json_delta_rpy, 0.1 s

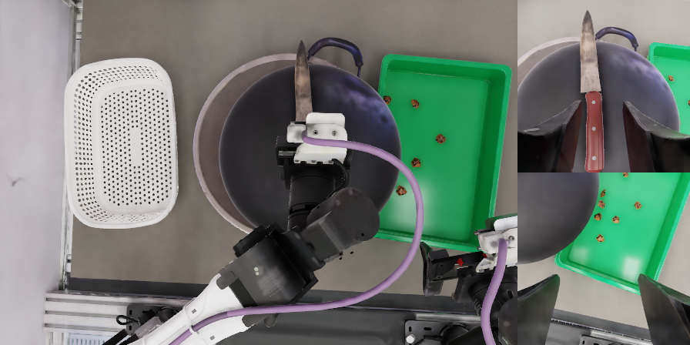R 229 -217 261, 74 16 -66, 22 -98 1, 86. L 379 -8 279, 89 -3 -45, -2 -100 2, 44. Camera 301 3 857, 4 12 -99, 2 -99 -12

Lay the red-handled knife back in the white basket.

{"right": {"grip": 1.00}, "left": {"grip": 0.50}}
